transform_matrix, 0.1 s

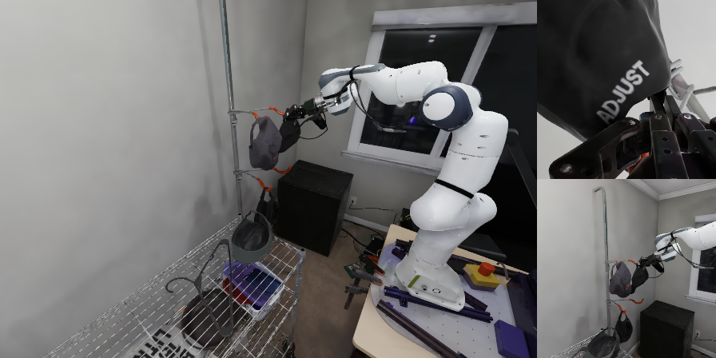R 740 -181 456, 87 26 -42, -1 85 52, 7. Camera 153 785 752, 50 -70 -51, -81 -58 0
matrix: -0.489 -0.005 0.872 0.740 0.451 0.855 0.258 -0.181 -0.747 0.519 -0.415 0.456; gripper: 0.007

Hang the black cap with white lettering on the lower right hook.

matrix: -0.492 -0.001 0.871 0.739 0.455 0.852 0.258 -0.181 -0.743 0.523 -0.419 0.456; gripper: 0.000
